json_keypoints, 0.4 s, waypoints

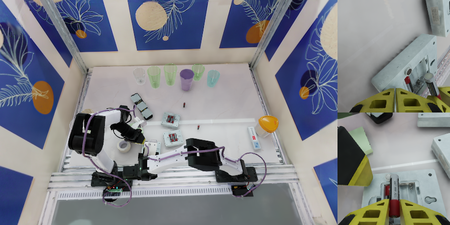R 132 121 56, 81 1 -59, -8 -99 -14, 9. L 176 160 39, -27 -60 -75, -32 -68 66, 0. Camera -203 24 971, 52 -1 -86, -3 -100 -1
{"right": {"points": [34.3, 119.5, 125.9, 132.8, 135.4, 57.6, 130.4, 106.8, 53.6]}, "left": {"points": [208.6, 232.7, 128.7, 173.1, 153.4, 45.3, 179.6, 167.0, 32.1]}}

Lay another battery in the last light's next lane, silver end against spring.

{"right": {"points": [32.9, 120.7, 111.9, 131.0, 131.6, 42.9, 129.3, 111.8, 40.3]}, "left": {"points": [208.2, 234.9, 123.3, 171.4, 159.0, 37.3, 177.9, 172.9, 24.6]}}
